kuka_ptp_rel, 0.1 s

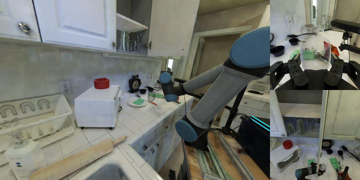R joints -217 -108 148 -188 -140 25, 254 -259 235, -2 -94 -34, -100 2 0, 63. Camera 252 633 429, 30 -90 -31, -94 -33 6

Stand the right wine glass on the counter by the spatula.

PTP_REL {A1 -0.25, A2 2.46, A3 1.01, A4 -3.54, A5 0.13, A6 -0.11}
GRIP(22.9)
